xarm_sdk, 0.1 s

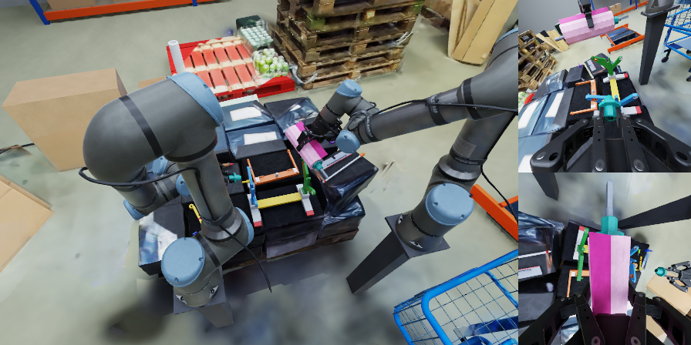R 419 -96 345, 1 41 -91, -27 88 40, 69. L 387 233 274, 13 -75 -65, -97 5 -25, 25. Camera -264 245 1146, 59 -12 -79, -22 -98 -1
right.set_servo_cartesian([418.8, -96.1, 344.7, 156.5, 6.7, -165.8])
right.set_gripper_position(671)
left.set_servo_cartesian([386.8, 233.3, 274.3, -158.7, -45.7, -108.4])
left.set_gripper_position(242)

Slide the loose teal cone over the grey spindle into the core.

right.set_servo_cartesian([415.2, -83.3, 337.2, 158.5, 8.2, -158.9])
right.set_gripper_position(669)
left.set_servo_cartesian([386.9, 233.2, 274.2, -158.6, -45.7, -108.6])
left.set_gripper_position(0)
